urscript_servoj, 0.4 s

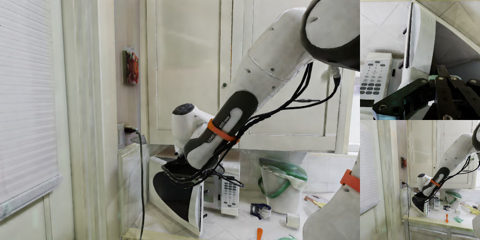R joints -25 -7 28 -139 -36 150 77, 555 -14 237, 34 -33 -88, 70 71 0, 1. Camera -64 418 568, 85 -52 -11, -52 -85 1
servoj([-0.4407, -0.1161, 0.4906, -2.4190, -0.6318, 2.6095, 1.3390])
rq_move(253)

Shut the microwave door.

servoj([-0.5216, -0.0930, 0.4151, -2.4084, -0.6958, 2.6781, 1.2683])
rq_move(254)
